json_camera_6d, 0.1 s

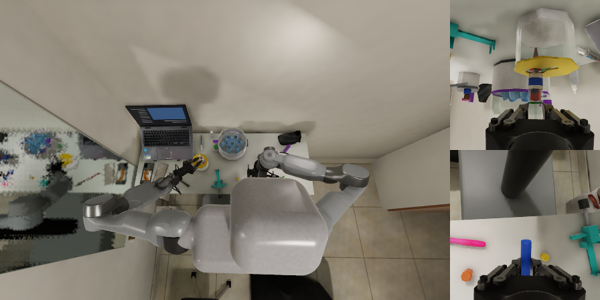R 153 179 1213, -21 45 87, -98 -17 -15, 17. L -151 57 1219, 69 -48 54, -69 -67 28, 24. Camera 1296, -2 -36 -93
{"right": {"position": [0.153, 0.179, 1.213], "rotation": [-0.080, 0.880, -0.469, -0.975, -0.167, -0.147], "gripper": 0.017}, "left": {"position": [-0.151, 0.057, 1.219], "rotation": [-0.226, 0.564, 0.794, -0.690, -0.668, 0.278], "gripper": 0.024}}

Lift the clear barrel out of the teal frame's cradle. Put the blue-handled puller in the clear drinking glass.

{"right": {"position": [0.151, 0.159, 1.196], "rotation": [-0.172, 0.812, -0.558, -0.942, -0.302, -0.149], "gripper": 0.000}, "left": {"position": [-0.156, 0.058, 1.221], "rotation": [-0.226, 0.564, 0.794, -0.690, -0.669, 0.279], "gripper": 0.000}}
